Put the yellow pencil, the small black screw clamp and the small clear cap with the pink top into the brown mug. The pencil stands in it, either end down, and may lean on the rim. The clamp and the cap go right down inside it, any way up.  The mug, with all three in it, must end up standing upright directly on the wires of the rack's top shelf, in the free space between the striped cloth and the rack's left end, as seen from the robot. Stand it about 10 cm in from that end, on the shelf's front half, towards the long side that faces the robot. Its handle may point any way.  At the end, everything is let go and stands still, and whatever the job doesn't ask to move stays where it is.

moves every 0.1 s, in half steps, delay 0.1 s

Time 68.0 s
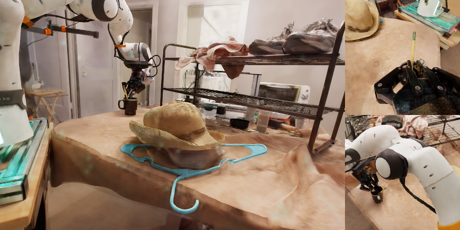C513 R442540486486562423402501519021e416446440

R502496487
R500502488
R498506489
R497506490
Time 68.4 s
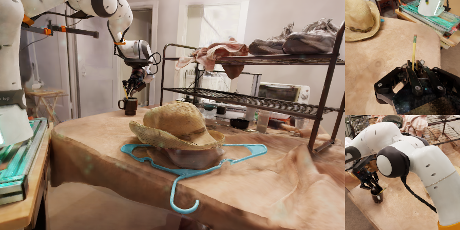C513 R443538485486564424402502519021e416444439

R498504492
R497500495
R497498499
R497496502
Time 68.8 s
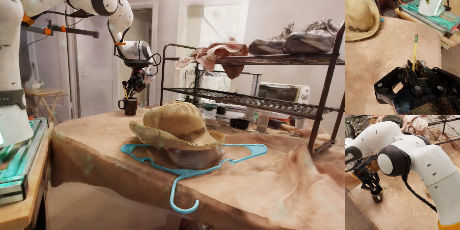C513 R443539484486564424402501519021e417443438

R497498502
hold
hold
hold
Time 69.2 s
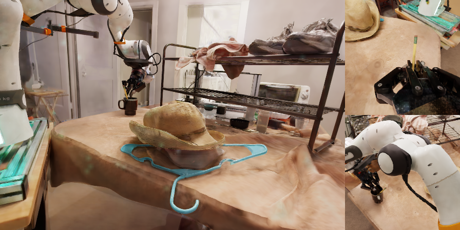C513 R442538484486564425402501519021e417442438

hold
R501502502501500502540
R501502502501500502540
R501502502500500500540
R500502500500500500540
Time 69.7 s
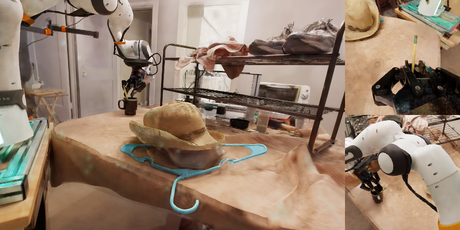C513 R442539484486564425402500519037e417442438

R500502500500500500540
R500502500500500500539
R500500500500500500530
R500500500500500500521
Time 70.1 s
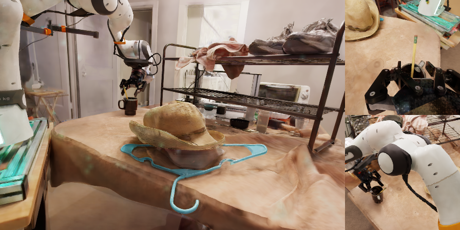C513 R442539484485564425402500519072e417442438

R500500500500500500512
hold
hold
hold
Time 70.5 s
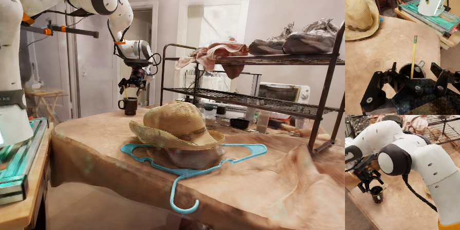C513 R442539484485564425402500519089e417442437

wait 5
R502518503514500496500
R503536510529500494500
R501528502525500495500
R499520494526500494500
R494518494528500493500
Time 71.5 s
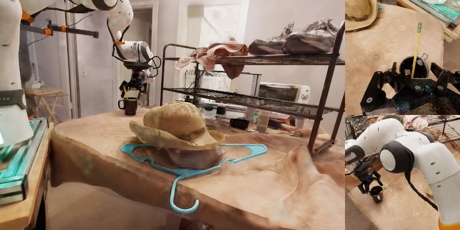C513 R444545487487573433402500519089e417438435

R491518496528500493500
R488508491520502495500
R488506491516502495500
R488506495516502495500
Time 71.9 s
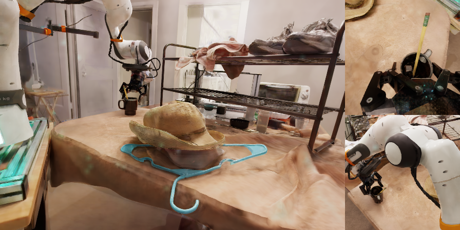C513 R444549487489581443402499518089e418431430

R487508498518502494500
R488510500518502494500
R490510499518504494500
R490506499516504495500
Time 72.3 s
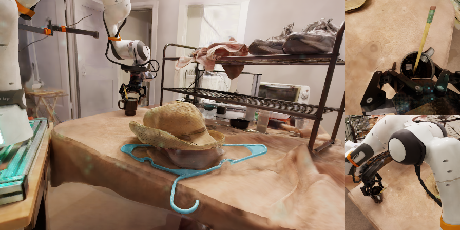C513 R444552488491586450402499518089e417427427

R489500497510504497500
R489494497505502497500
R488492500
R490492503
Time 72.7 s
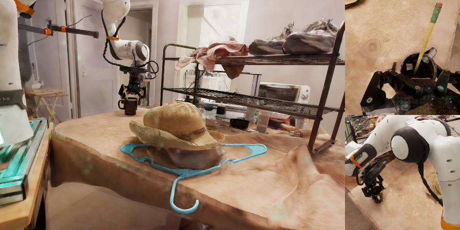C513 R444553487491589455402499518089e417425425

R490492503
R495492503
R498496501
hold
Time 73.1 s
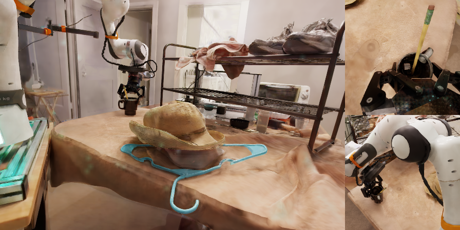C513 R442552488491589455402500519089e417424424

hold
R503502498
hold
hold
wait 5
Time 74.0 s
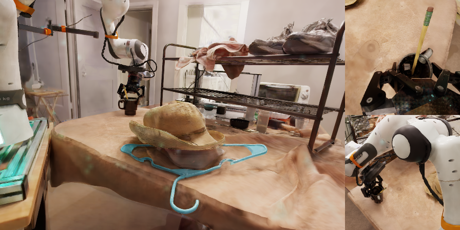C513 R443552487492589456402500519089e417424424

hold
hold
hold
R501500502500500500460
R501500502500500500460
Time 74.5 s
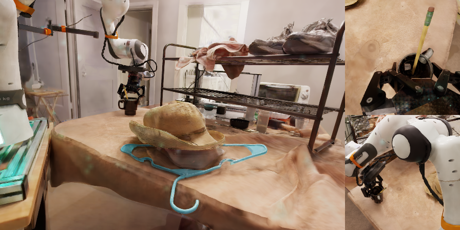C513 R443552487492589455402500519087e417424424

R501500502500500500460
R499500503500502500460
R498500501500502500460
R498500501501500502460
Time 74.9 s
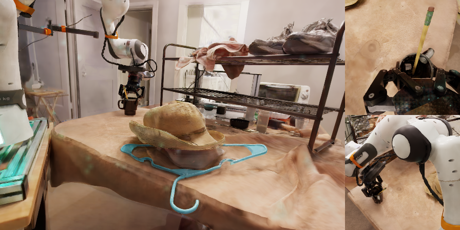C513 R443552487492589455402501519074e417423424

R498500501501500502460
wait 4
R501452502499492503490
R504404502499482503490
R516366504498466501490
R527342503497454499490
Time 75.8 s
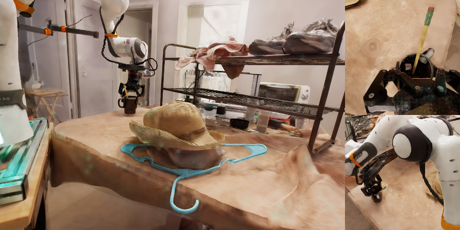C513 R443546489494590456401499513074e415421422

R537346499496446498490
R540364497496444498490
R541384495495442499490
R544396495493442500490
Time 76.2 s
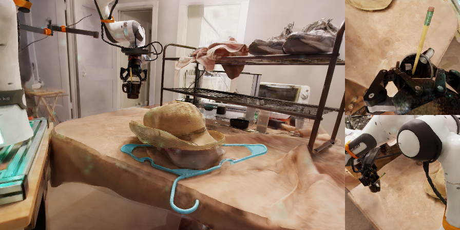C513 R448526491507590458401501486074e410414417

R545400494493442500490
R545398497493442500490
R546394499493440500490
R545392497495440499490
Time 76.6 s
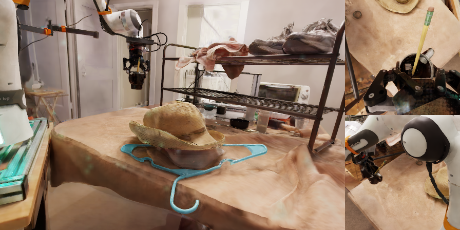C513 R453516493517590461408501462074e407410414

R545390497494442497490
R545392497494442497490
R543394498494442497490
R543396498496440498490
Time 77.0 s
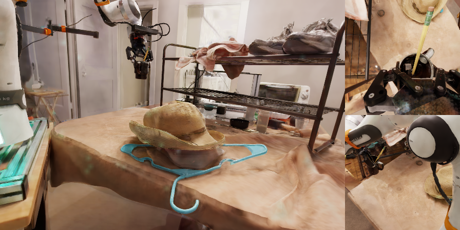C513 R459502494528590466422500437074e404406409

R542396501498440497490
R545398501498440497490
R544398500498440497490
R544398500498440497490
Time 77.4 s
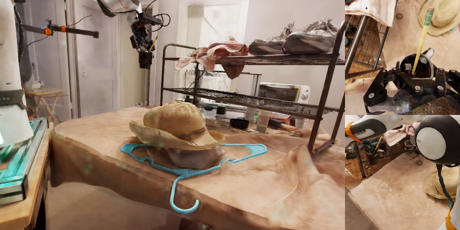C513 R466487497537590477446500416074e399402403

R546400503497440495490
R545404506498440497490
R548412514498440497490
R551420519499442498490
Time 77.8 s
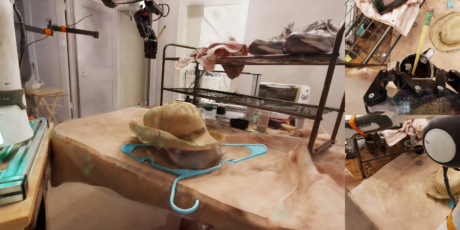C513 R472476498543590487470500405074e396399398

R552432525500446500490
R555442530501448502490
R558452540501452502490
R564460546501456502490
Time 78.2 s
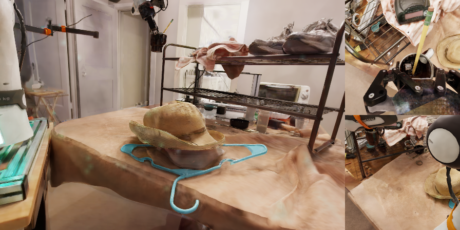C513 R479467502546589498497500400074e395399396

R566472554500460504490
R569484562500462504490
R572492567501464506490
R574496570503464505490
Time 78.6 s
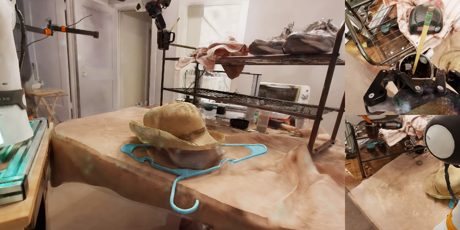C513 R488464507546588506516498401074e399400397

R574498570503468505490
R576498569503470505490
R556494555503478505490
R552496553505484504490
